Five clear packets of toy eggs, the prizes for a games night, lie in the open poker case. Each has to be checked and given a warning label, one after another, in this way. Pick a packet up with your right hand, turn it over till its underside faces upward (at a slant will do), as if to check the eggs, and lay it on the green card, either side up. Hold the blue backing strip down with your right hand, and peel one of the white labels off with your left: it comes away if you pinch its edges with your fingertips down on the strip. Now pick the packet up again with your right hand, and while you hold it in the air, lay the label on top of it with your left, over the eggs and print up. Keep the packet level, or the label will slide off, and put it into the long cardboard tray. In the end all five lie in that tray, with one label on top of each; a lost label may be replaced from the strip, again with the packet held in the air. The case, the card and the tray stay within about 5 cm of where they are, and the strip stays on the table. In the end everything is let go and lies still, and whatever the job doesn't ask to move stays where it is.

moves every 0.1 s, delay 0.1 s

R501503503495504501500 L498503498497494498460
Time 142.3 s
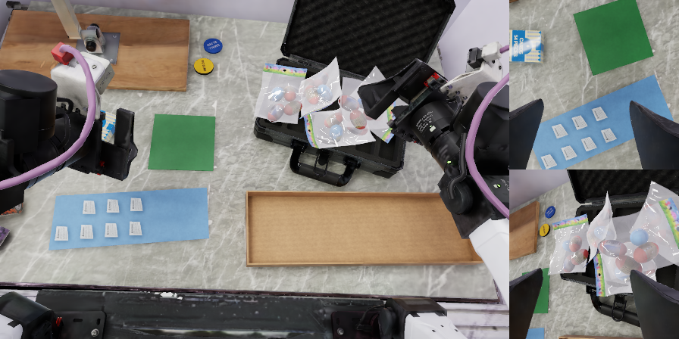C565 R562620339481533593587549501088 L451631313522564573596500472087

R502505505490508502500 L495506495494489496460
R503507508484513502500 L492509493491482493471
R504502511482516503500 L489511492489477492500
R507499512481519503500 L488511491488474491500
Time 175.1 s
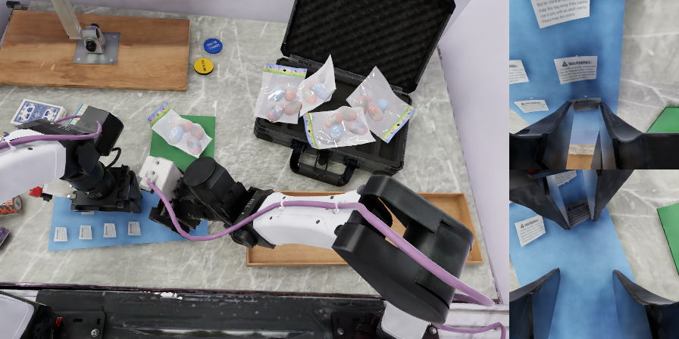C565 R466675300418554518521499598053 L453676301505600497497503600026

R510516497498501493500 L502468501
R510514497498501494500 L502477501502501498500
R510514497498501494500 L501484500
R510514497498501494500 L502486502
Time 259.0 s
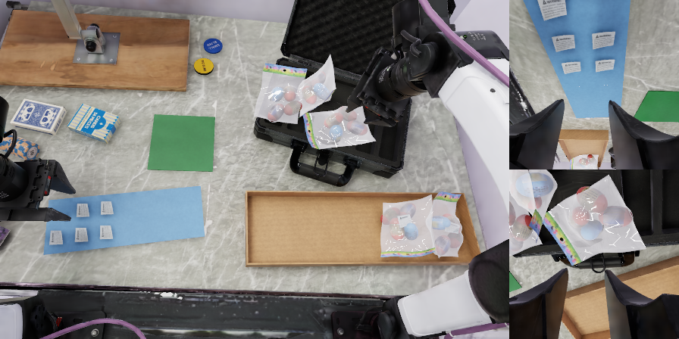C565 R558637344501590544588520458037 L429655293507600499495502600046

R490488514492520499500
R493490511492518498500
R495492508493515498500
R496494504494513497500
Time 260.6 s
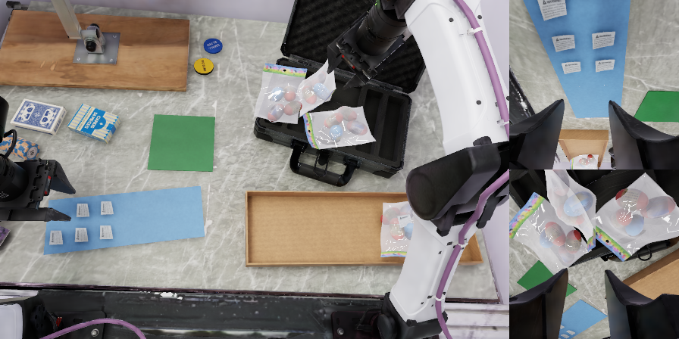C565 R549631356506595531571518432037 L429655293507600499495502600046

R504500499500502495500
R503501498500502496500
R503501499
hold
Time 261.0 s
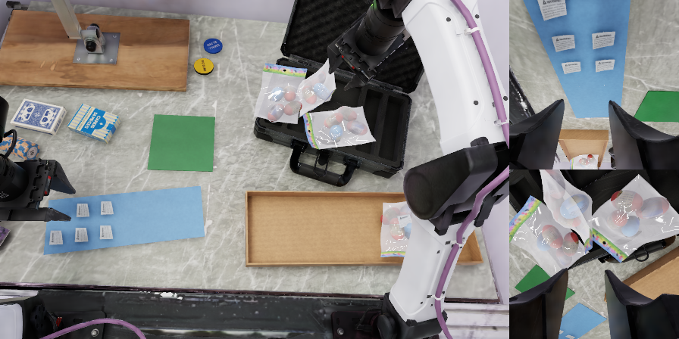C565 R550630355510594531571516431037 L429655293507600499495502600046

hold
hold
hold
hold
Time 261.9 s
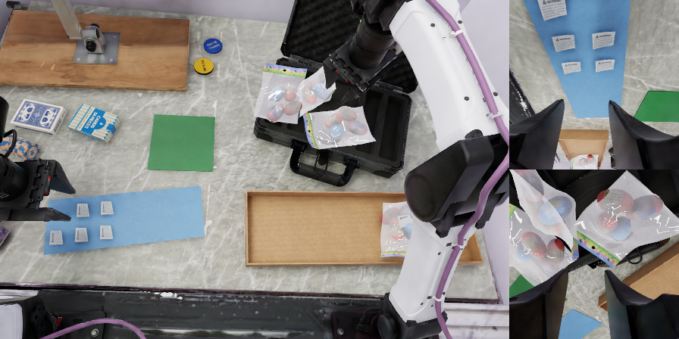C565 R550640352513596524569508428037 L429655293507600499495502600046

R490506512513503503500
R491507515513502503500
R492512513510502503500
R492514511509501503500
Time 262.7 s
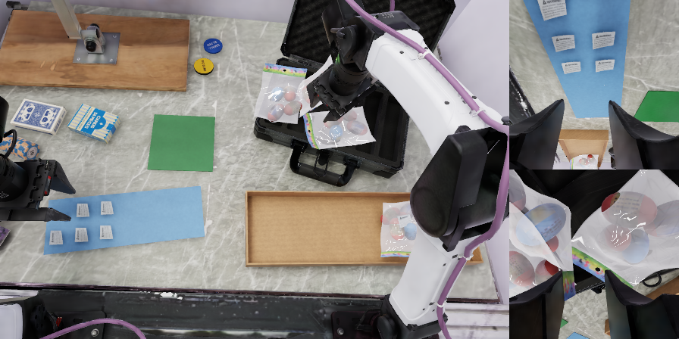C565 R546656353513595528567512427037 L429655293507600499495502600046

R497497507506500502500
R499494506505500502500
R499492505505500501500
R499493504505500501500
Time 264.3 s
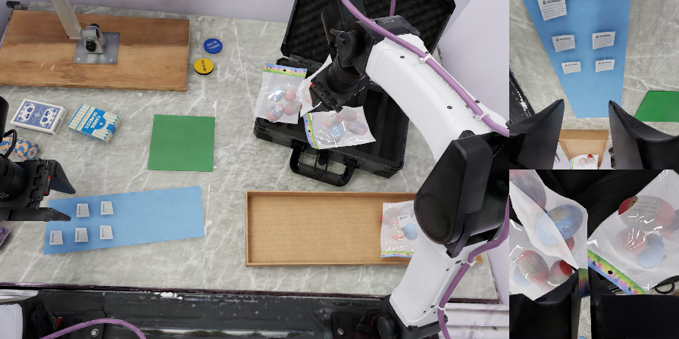C565 R545654356511593535567519428007 L429655293507600499495502600046

R502504498498500499495
R502504498
R502504498
R503498497498500499504
R505492495
R507481493
R508469491
R509457491
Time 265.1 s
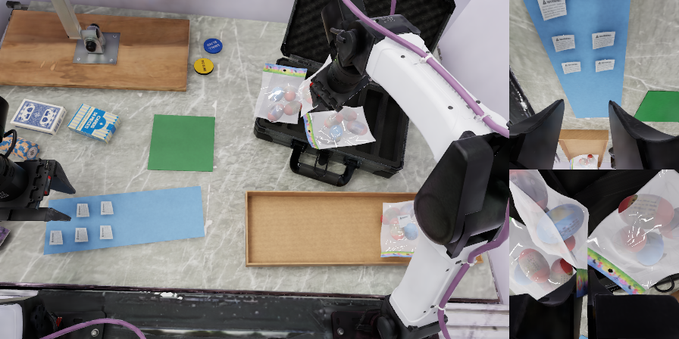C565 R545653355512593534567518428005 L429655293507600499495502600046

R508448494
R506445496
R504446495
R504464494
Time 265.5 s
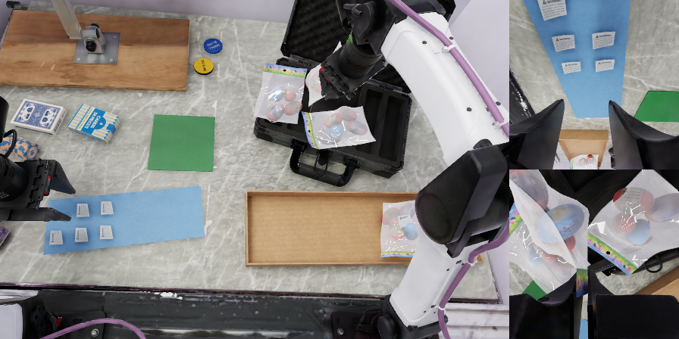C565 R546640354512593535566519428005 L429655293507600499495502600046

R504483494
R504501494496499499500
R503505496496499499500
R501502500
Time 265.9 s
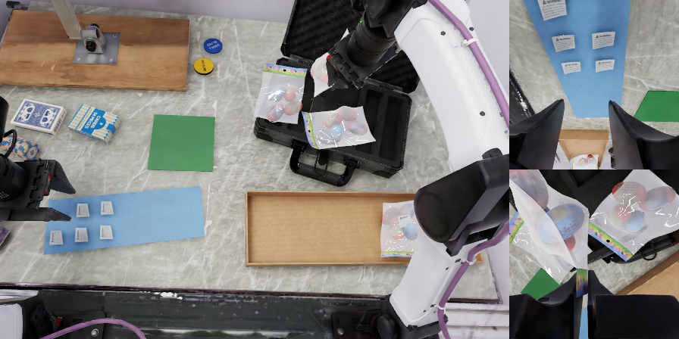C565 R547632353512593535566519428005 L429655293507600499495502600046

hold
R500500502
R500498503
R499495503
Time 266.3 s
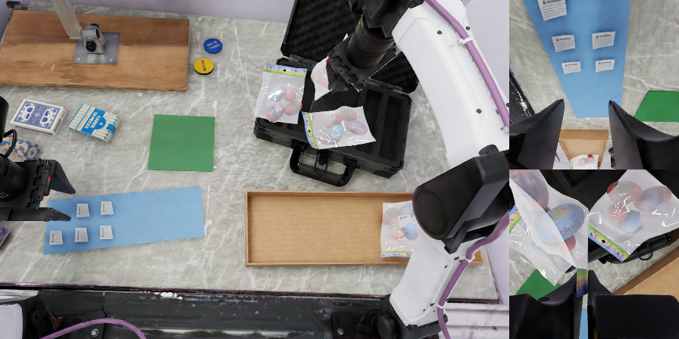C565 R548634352513594533567516428005 L429655293507600499495502600046

R499495502
R498497501
hold
hold
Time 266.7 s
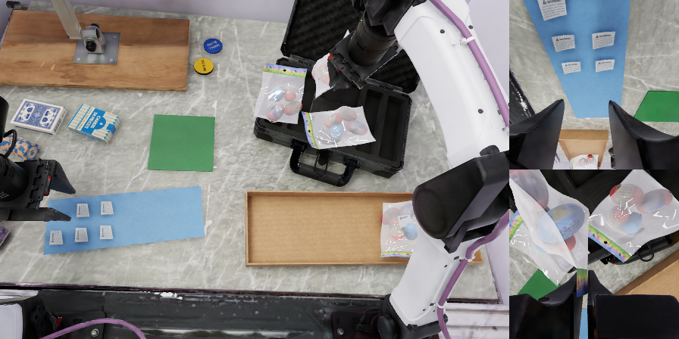C565 R548633353512593534567517428005 L429655293507600499495502600046

hold
R500494495505499497500
R502489491510497492500
R505482486517496487500
R507470484523495484500
R507460488529495483500
R510458493532496482500
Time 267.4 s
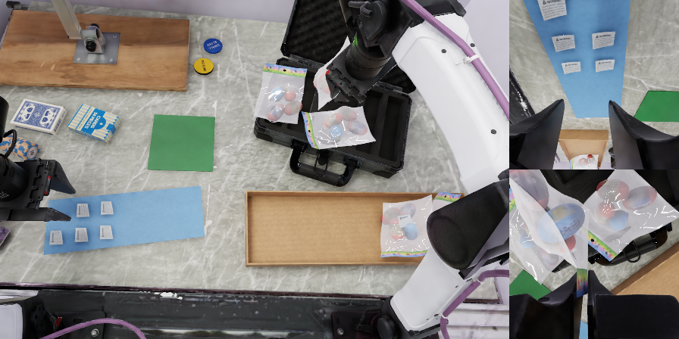C565 R548632347519589541573516433005 L429655293507600499495502600046

R512462495531497480500
R512466495530497479500
R512466495530497479500
R513465494531498480500
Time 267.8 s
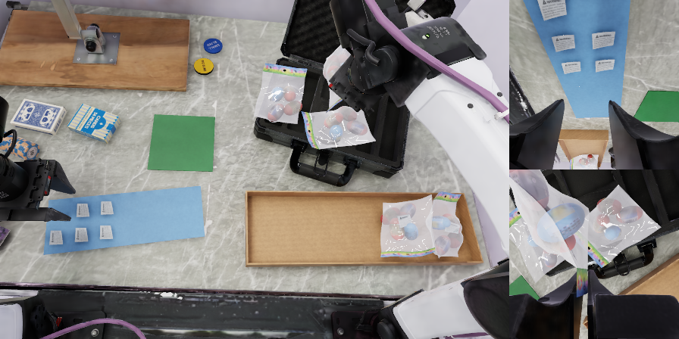C565 R549623341528573562580517443005 L429655293507600499495502600046

R514462493532498481500
R513459493532499481500
R512459493532499481500
R511459492532499482500
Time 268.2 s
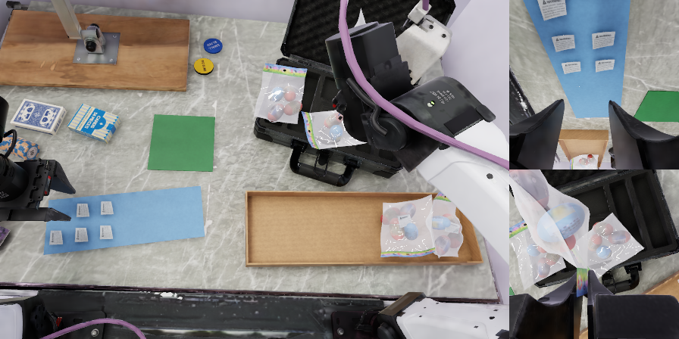C565 R551616336534551579588514454005 L429655293507600499495502600046

R511460491531500482500
R511459489531500483500
R510458489530501485500
R510460488528501487500
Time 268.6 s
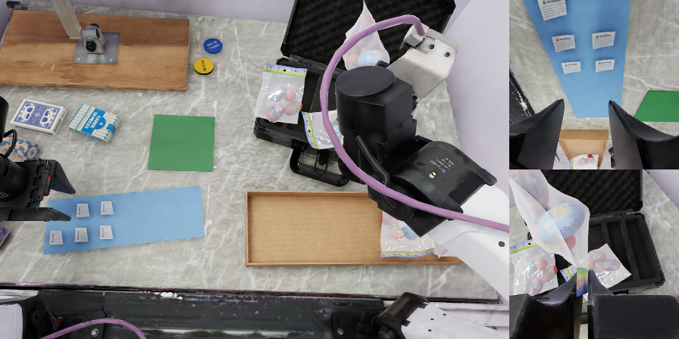C565 R553609332534524591593506463005 L429655293507600499495502600046

R510461488526501489500
R509463488524501491500
R508465486523500491500
R507466484523499491500
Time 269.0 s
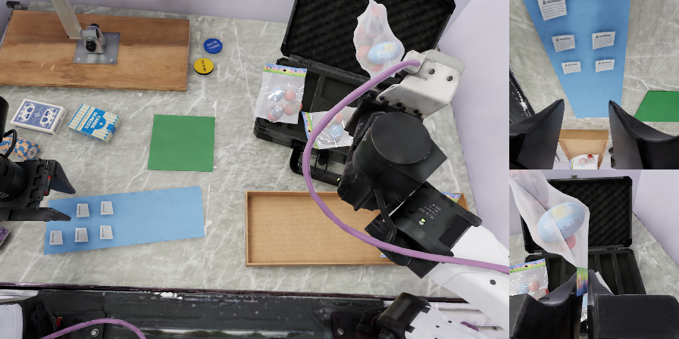C565 R555601329533500594594499467005 L429655293507600499495502600046

R507466481524497490500
R508464478526496490500
R508461476528494489500
R506458474529492487500
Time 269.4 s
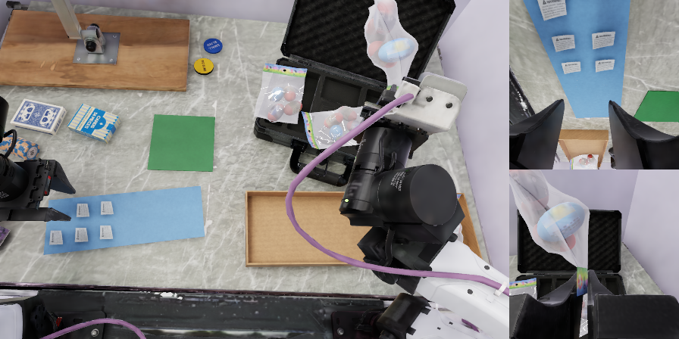C565 R556595325531480593594491467005 L429655293507600499495502600046

R505458473530491485500
R504458471531491484500
R502460471531490483500
R502462471530491482500
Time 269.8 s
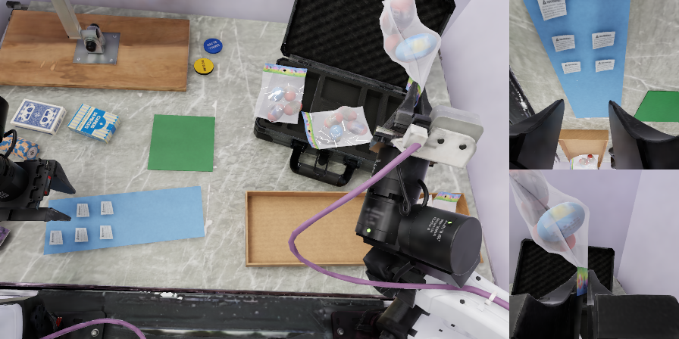C565 R558586319521457588594484470005 L429655293507600499495502600046

R502464471530491481500
R500466470529490481500
R497469471528490480500
R494473472526489480500
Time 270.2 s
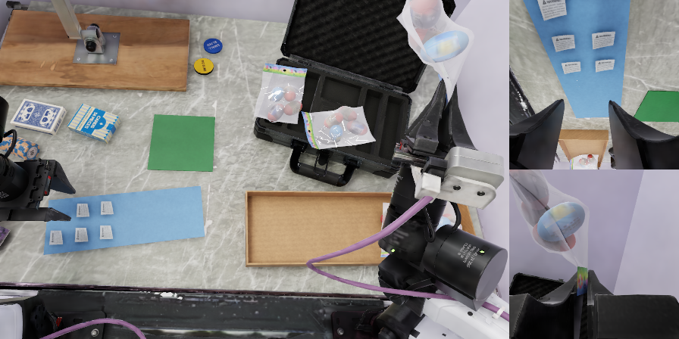C565 R561576313508435575592476469005 L429655293507600499495502600046

R491482479519491485500
R488492485512491490500
R487500491507492494500
R490503493504493497500
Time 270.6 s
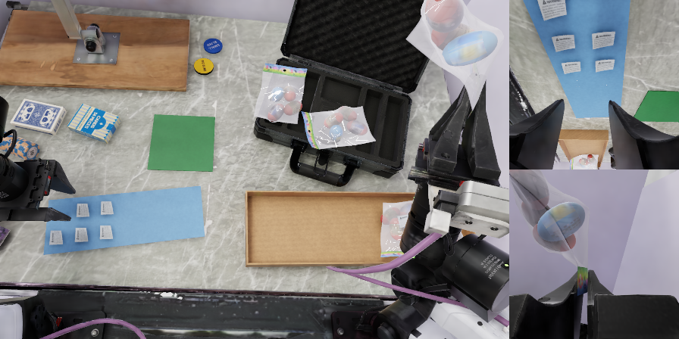C565 R562569308496423564590469468005 L429655293507600499495502600046

R493505495503495499500
R495505494502495500500
R497505496502497500500
R499502496502497501500
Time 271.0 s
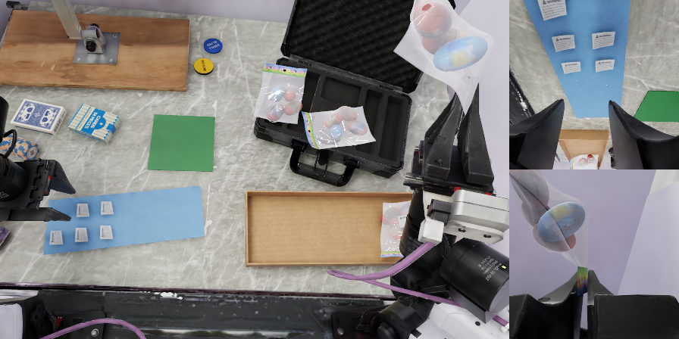C565 R560570307492422562590467470005 L429655293507600499495502600046

R499501498
hold
hold
hold
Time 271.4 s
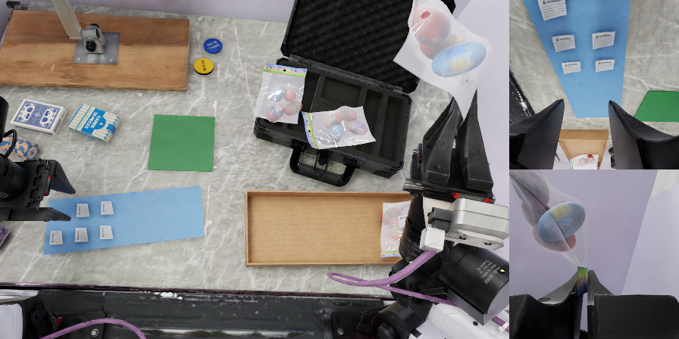C565 R560570306491420560591469471005 L429655293507600499495502600046

R500501502
R500501502
hold
R495506503495500502500
R490511505491500504500
R483521508484500507500
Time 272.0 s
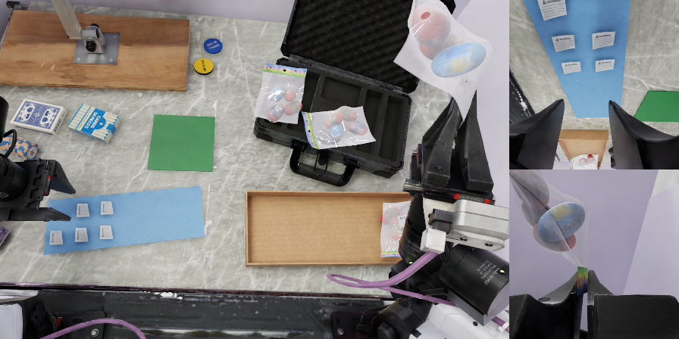C565 R559570305491421560592470474005 L429655293507600499495502600046

R482528512478502509500
R481532515474504510500
R484532516472505511500
R486528515473506512500
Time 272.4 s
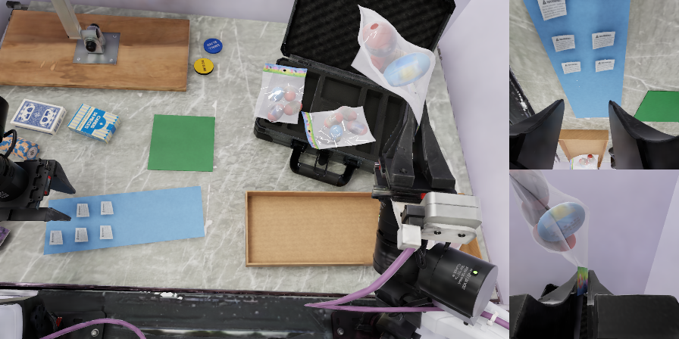C565 R549580308492434574595473487005 L429655293507600499495502600046

R487526514473506513500
R484527514473505514500
R482528513472503515500
R479529513472502515500
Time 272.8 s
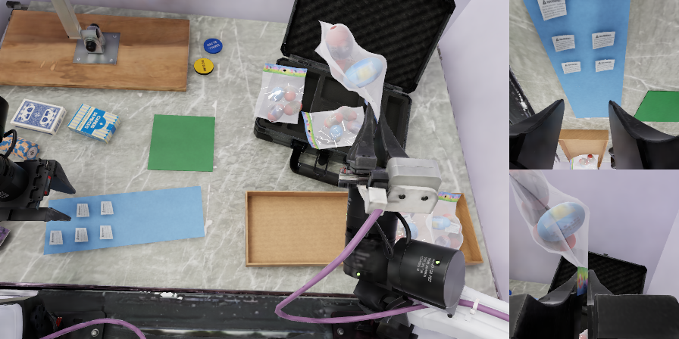C565 R542589312498455589597479491005 L429655293507600499495502600046

R477531512472501514500
R476531512473501513500
R475532511474500511500
R476532509476500509500
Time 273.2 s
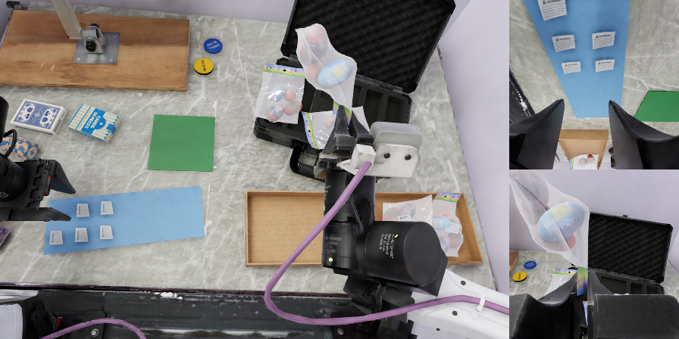C565 R535597315503478597600493496005 L429655293507600499495502600046

R477532508477499509500
R476534507476499509500
R476534507475499510500
R475536508473499511500
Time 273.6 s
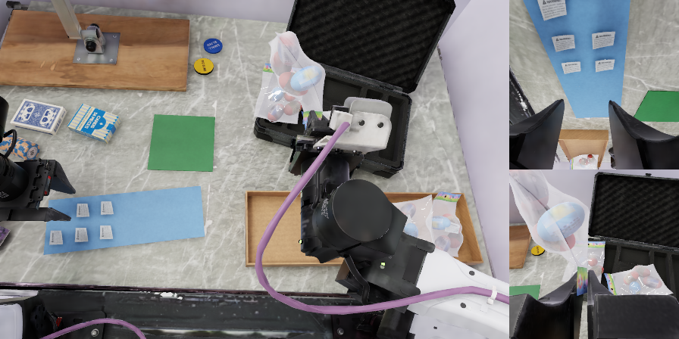C565 R527605318501499600600502499005 L429655293507600499495502600046

R475538507472498511500
R477539507471499512500
R477538506471499512500
R476535505472499514500
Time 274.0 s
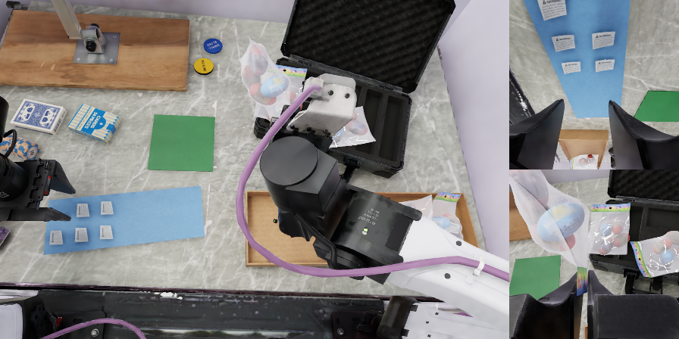C565 R518616321497525597599512500005 L429655293507600499495502600046

R475533505472499514500
R474530504473499515500
R473527505473499515500
R472525505473499515500
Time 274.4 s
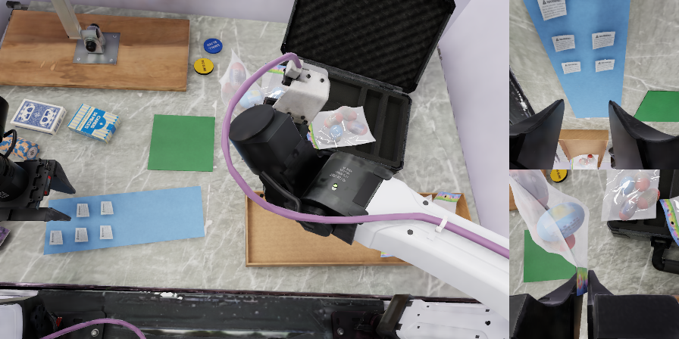C565 R510629324491550586597524497005 L429655293507600499495502600046

R471524506474499515500
R470523506474498515500
R469523505474498515500
R469522506474498515500
